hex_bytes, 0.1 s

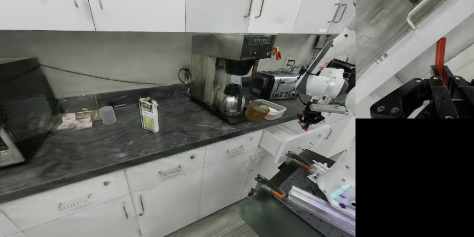R 777 472 738, 1 100 0, -95 1 32, 11. Camera 619, 0 48 88, 100 1 0

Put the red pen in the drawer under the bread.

7D57DC8217FD7FB71DFF3
